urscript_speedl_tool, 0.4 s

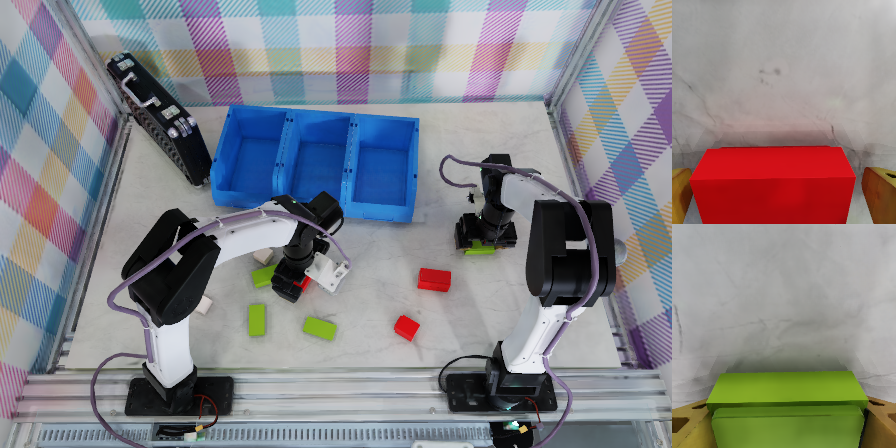R 298 934 477, 0 100 1, 100 0 1, 63. L -91 932 408, 0 100 0, -46 0 -89, 87. Camera 950, -2 87 50, 100 2 0

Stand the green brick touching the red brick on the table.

speedl(in_tool([0.002, 0.003, -0.002, 0.00, 0.01, 0.00]), a=5) # right
rq_move(179) # right
speedl(in_tool([0.002, 0.000, 0.001, 0.00, 0.01, 0.02]), a=5) # left
rq_move(32) # left
